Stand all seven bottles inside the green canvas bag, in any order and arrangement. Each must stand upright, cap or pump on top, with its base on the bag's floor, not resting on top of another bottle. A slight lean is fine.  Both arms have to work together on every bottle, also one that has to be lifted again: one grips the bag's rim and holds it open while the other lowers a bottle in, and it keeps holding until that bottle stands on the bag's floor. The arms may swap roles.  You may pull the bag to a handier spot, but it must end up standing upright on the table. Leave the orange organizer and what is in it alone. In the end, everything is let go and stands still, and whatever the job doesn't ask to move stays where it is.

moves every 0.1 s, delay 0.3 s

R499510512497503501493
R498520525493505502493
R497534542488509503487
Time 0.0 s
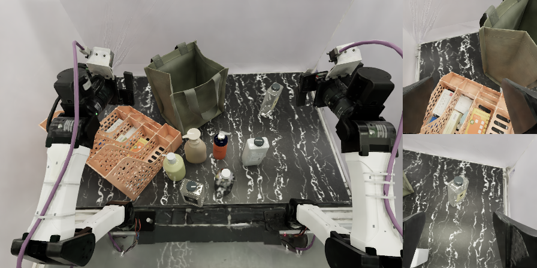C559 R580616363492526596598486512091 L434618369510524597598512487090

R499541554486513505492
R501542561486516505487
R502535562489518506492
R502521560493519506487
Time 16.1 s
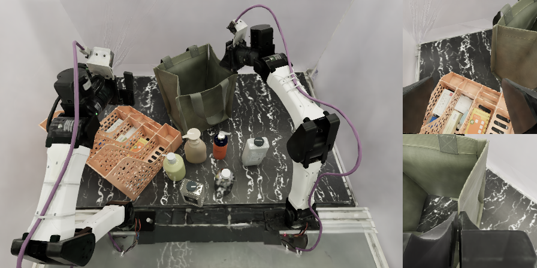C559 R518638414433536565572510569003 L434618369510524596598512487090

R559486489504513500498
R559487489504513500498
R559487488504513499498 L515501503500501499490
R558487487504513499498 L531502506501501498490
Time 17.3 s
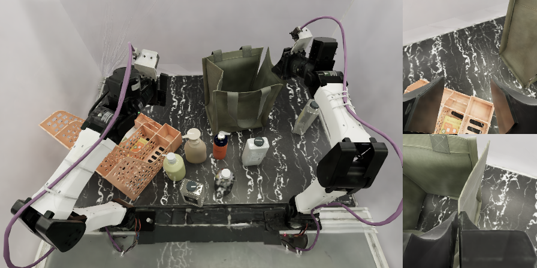C559 R567638406459536584591512540003 L465626374521529593596511475059

R508500494504499497498 L562480523506496491500
R508501496502500497498 L563482524505497491500
R508501498502500497524 L564483526503498491500
R508501498501500497524 L564485526502499492500
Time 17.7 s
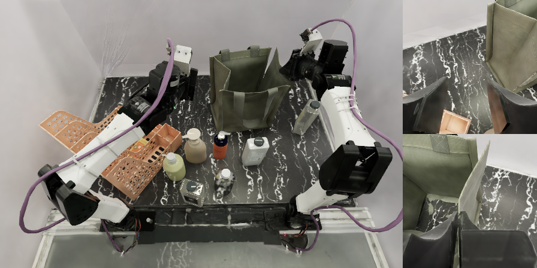C559 R572638404460534585592511538003 L487627380523527594596508474050

R508487497501500497520 L560486526500500493500
R506470498502500498500 L555491523498500495500
R503450493502498498500 L542495518497500497500
R500434489502496498500 L532499513497500498500
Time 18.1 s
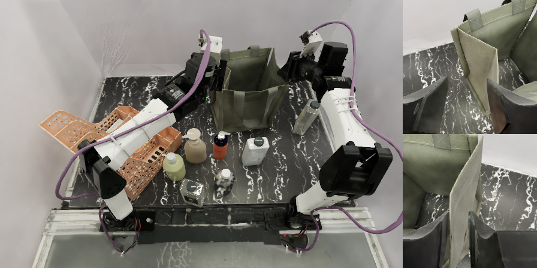C559 R572639404460535585592511538025 L510625389526524594596503473050

R493447469500489497512 L519501507496500500500
R487467451496482496512 L512499504497499500500
R481497437491476494521 L505498500
R478505430491473494513 L501500497
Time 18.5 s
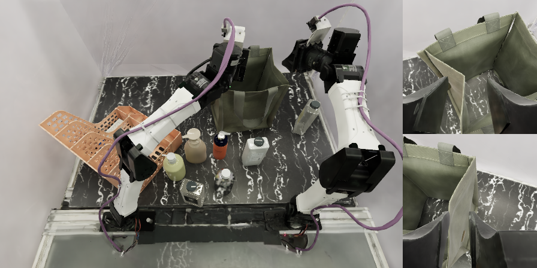C559 R573624403460532586592507540027 L526624396529524593596499470050

R475504427495471493521 L498501496
R474504426498470493513 L498498498
R473511428499470493509 L498496499
R473521430497470494500 L498495499
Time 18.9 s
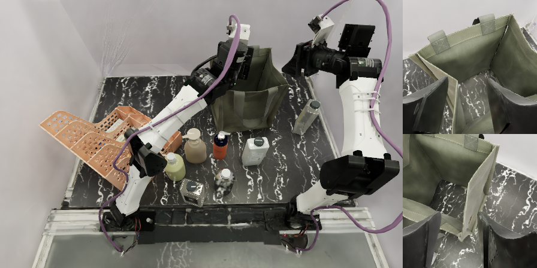C559 R570623390448541574583506555051 L528624397529526592595498470050

R474532435496470494500 L498496499
R473535439496470494500 L499498499
R472539442497470495500
R471538444498469495500
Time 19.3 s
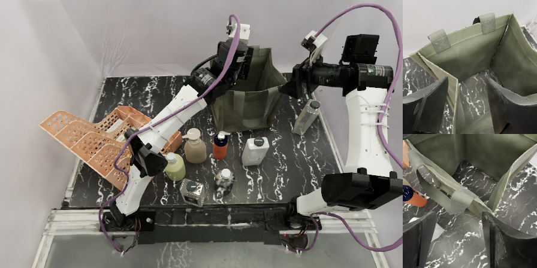C559 R564627372434547559567501574061 L528624397529526592596498471050

R470539446499469495500
R471538449500470495500
R475533456500474497500
R479526462501478498500
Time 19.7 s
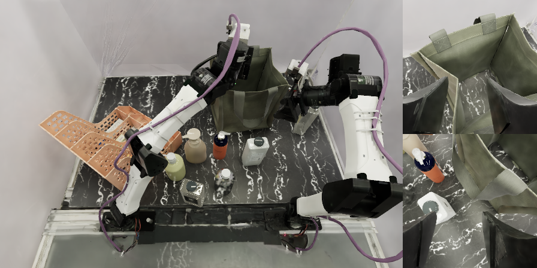C559 R559641358426556537546501589061 L528623396528526592596498471050

R486516472502484499500
R488511477501488499500
R492504483500492500500
R495501486499495500500
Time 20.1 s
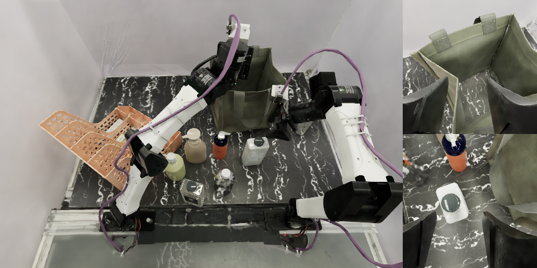C559 R552652347423561518523500597061 L528623396528526592596498472050

R497499489
R498499489
R498499488497499501500
R498499488497499501500
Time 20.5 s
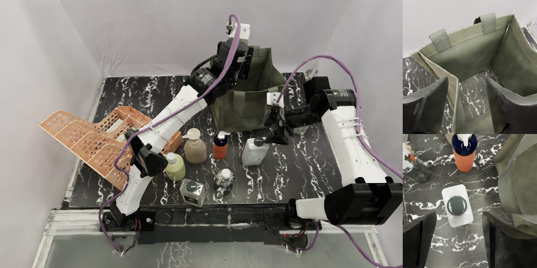C559 R550655345422561514515497599061 L528623396528526592596498472050

R498499489
R498499493
R498499496
R498500498
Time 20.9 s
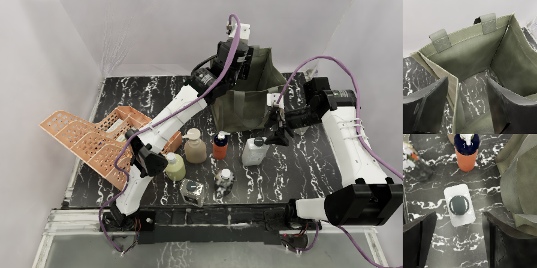C559 R550655343422561513515498599061 L528623396528526592596498472050

hold
hold
R499499501
R499498501
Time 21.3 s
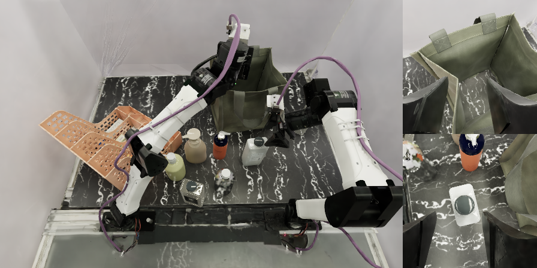C559 R550655342422562512514499599061 L528623396528526592596498472050

R499498501
R499498501
R499498501
R499498501
R499498501
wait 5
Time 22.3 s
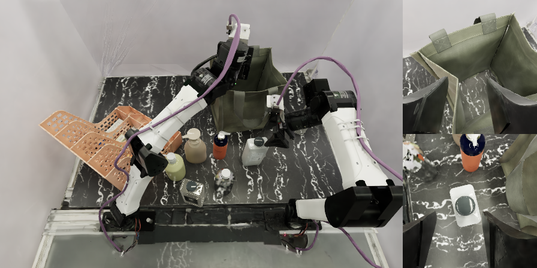C559 R550655341422561511514499599061 L528623396528526592596498472050

hold
R494512504500500498500 L493516505498501501500
R488523507499500495500 L487532511495501502500
R488533508499500495500 L487540510495501502500
R495537509499502494500 L486528508
R503532511501504495500 L490508503502501495500
R506525510502504495500 L495494499504502493500
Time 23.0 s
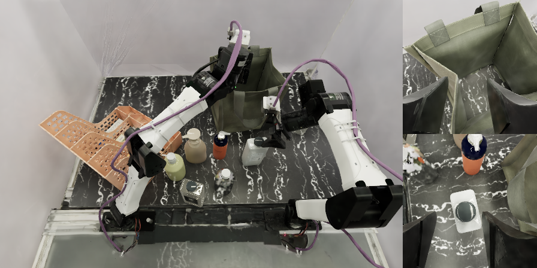C559 R546657341421561509511500599061 L528633397527531591596501471050

R506515508502503495500 L495491498503501495500
R506509506502503495500 L495491499502501496500
R506507505501503496500 L494492499502500497500
R506507503501502496500 L494492498
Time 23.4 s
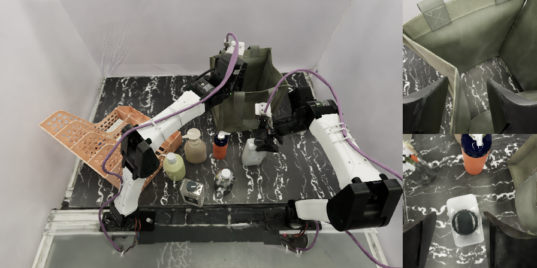C559 R544665342422562508512501599061 L526641399527533590596500471050

R506508502500502496500 L493492498
R506509501499502496500 L492492497
R506507501499502496500 L493492498500501499460
R504505501500501497500 L495493499500500499460
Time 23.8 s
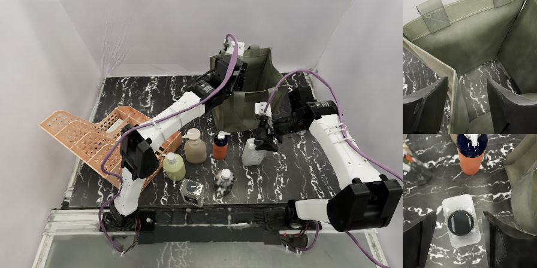C559 R545665343422562510512499599061 L526641399528532591596499471050

R503502501 L498495500500500499461
L500500500500500500487
L502502499500501500495
L501502499
